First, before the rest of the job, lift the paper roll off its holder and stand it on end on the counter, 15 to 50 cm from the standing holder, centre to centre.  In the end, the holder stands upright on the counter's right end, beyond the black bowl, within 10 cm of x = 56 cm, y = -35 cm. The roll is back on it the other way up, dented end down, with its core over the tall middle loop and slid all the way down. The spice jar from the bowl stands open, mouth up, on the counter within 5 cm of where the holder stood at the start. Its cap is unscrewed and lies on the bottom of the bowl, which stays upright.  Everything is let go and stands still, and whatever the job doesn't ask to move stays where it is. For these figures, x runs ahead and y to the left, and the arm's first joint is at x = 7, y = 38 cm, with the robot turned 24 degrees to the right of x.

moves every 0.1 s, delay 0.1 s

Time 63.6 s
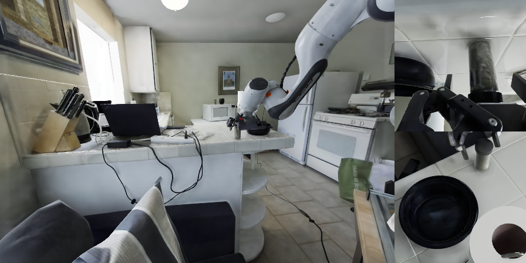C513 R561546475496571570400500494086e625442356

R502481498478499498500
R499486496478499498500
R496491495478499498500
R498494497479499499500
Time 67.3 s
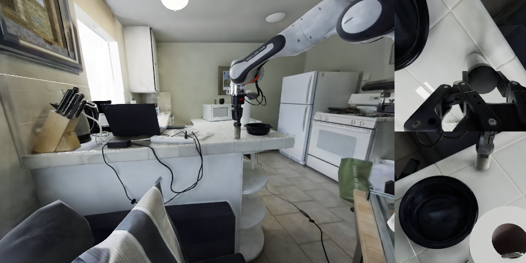C513 R561541474500600500457500410045e626449375

R502504499500446500490
R502504500500446500490
R502504499500445500490
R502501499499469500490
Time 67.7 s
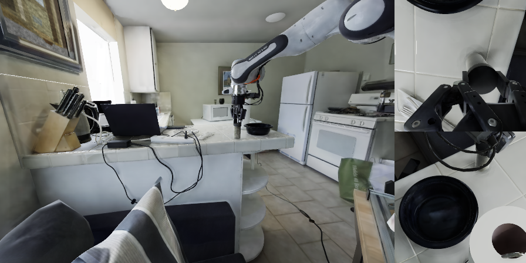C513 R561541474500600501535500406045e628448377

R502498500499492500490
R501491499
R499486499
R500479499
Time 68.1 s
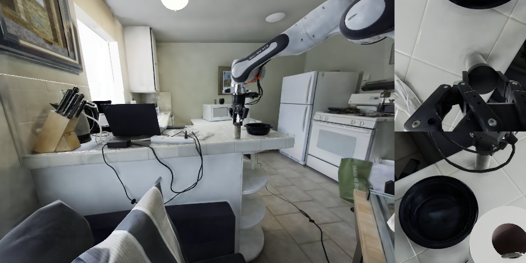C513 R561539474500600500551500414045e629448377

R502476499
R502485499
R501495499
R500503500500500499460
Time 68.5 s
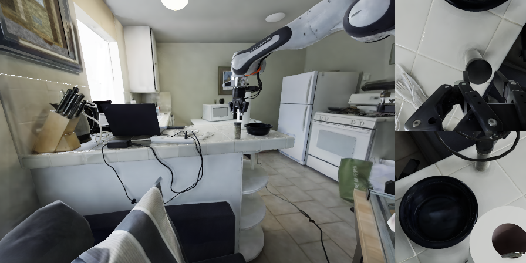C513 R561531474500600500551500414038e630447376

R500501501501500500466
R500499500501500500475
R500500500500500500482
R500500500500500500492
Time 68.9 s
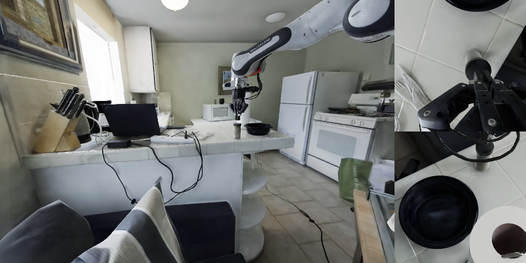C513 R561532474500600500551500414004e630447376

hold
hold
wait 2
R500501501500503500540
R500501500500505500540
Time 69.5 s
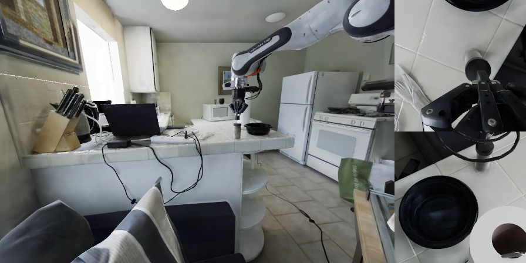C513 R561532474500600500551500414000e630447376

R499503500500510500540
R499504500500514500540
R498508500500516500540
R498509500500517500535
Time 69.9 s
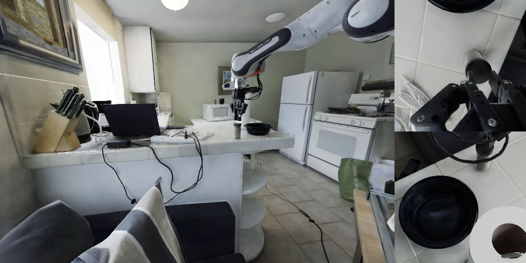C513 R561533474500600500535500406033e630447377

R499511499500513500526
R499510499500508500517
R500509500500505500509
R499507500500505500500
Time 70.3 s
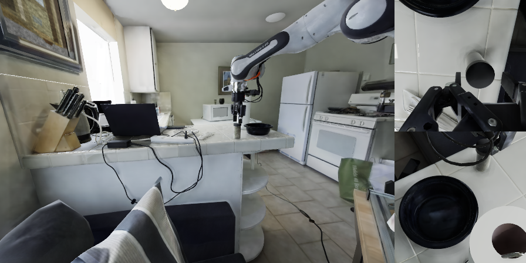C513 R561537474501600500519500402063e629448377

R499505500500504501500
R499506499500504501500
R500507499500504500500
R500506499
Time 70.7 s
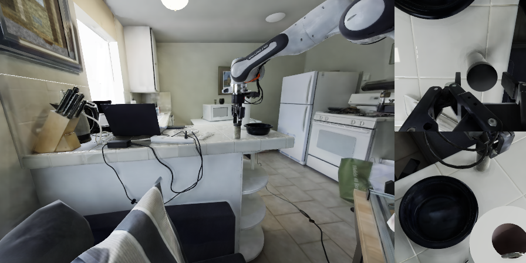C513 R561540474500600500513500401063e628448377

R499502500
hold
hold
hold
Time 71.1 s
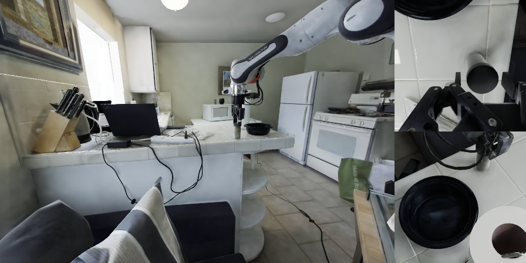C513 R561541474500600500512500401063e628449377

hold
R500500499500500500460
R501501499500501500460
R501501499500501500460
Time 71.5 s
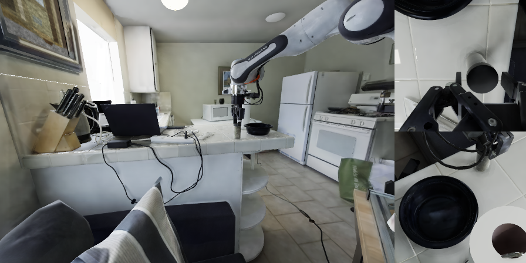C513 R561541474501600500512500401057e628449377

R500500500500500501460
R500501499500500501460
R500503499500500500460
R500503500500476500460
